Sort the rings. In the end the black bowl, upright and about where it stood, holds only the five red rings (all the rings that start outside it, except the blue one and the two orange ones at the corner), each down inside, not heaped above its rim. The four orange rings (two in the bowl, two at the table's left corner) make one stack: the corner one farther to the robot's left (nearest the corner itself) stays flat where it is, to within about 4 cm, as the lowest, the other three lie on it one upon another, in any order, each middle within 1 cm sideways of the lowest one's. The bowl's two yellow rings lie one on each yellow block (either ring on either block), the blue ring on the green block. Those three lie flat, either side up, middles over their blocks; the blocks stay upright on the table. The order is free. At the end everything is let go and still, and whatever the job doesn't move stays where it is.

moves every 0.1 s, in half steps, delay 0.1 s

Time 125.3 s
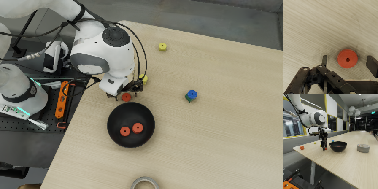C563 R483682338500600500597500524061e392542344

R499498502500500500460
R499498502500500500460
R500498500500500500460
R500498500500500500463
R500498500500500500463
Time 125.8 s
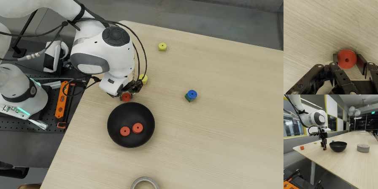C563 R483682338500600500597500524036e392542344

R500472500500500500463
R500446500
R499404497500490500490
R496368494499480502490
R495366479501454503490
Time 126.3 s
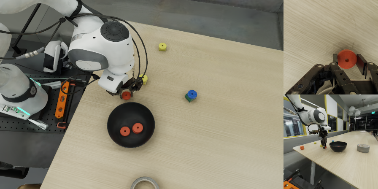C563 R484676338501600500597500525036e388541344

R495380464501432503490
R492424441501414503490
R494464427503404503490
R497494419502398505490
R499508418500394506490
